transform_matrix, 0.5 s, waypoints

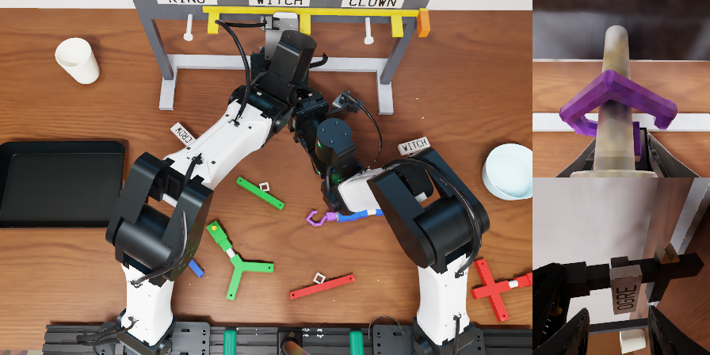R 473 -4 119, 92 39 -10, -9 -3 -100, 37. L 528 20 170, 86 -4 -51, -2 -100 3, 23. Camera 10 43 892, 34 1 -94, 1 -100 0
right matrix: 0.388 -0.095 0.917 0.473 -0.922 -0.029 0.387 -0.004 -0.010 -0.995 -0.099 0.119; gripper: 0.037
left matrix: 0.510 -0.023 0.860 0.528 0.013 -0.999 -0.035 0.020 0.860 0.029 -0.509 0.170; gripper: 0.023

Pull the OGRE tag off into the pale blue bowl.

right matrix: 0.403 -0.104 0.909 0.473 -0.915 -0.019 0.404 0.009 -0.024 -0.994 -0.103 0.114; gripper: 0.038
left gripper: 0.007
